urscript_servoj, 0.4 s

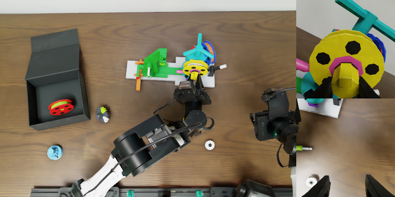R joints -16 52 50 -56 -17 -22, 234 -271 211, 56 12 -82, 19 -98 -1, 38. L joints -58 133 60 74 -51 -30, 389 -109 130, 99 -10 2, -10 -85 52, 24. Camera 42 40 915, 33 2 -94, 0 -100 -2
servoj([-0.2868, 0.9140, 0.8785, -0.9836, -0.2889, -0.3896]) # right
rq_move(150) # right
servoj([-1.0098, 2.3222, 1.0471, 1.2945, -0.8958, -0.5283]) # left
rq_move(187) # left

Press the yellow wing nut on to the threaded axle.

rq_move(148) # right
servoj([-1.0023, 2.2983, 1.0072, 1.2997, -0.8899, -0.1194]) # left
rq_move(255) # left
